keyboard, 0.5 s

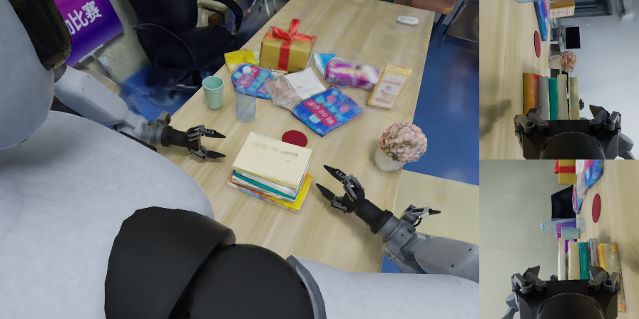R 224 609 408, -66 0 75, 1 100 1, 90. L -47 625 526, 98 4 -20, 4 -100 -1, 90. Camera 719, 0 79 61, 100 0 0

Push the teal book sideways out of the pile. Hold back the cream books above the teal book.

R> a1 f2 w2 x2 L> x4
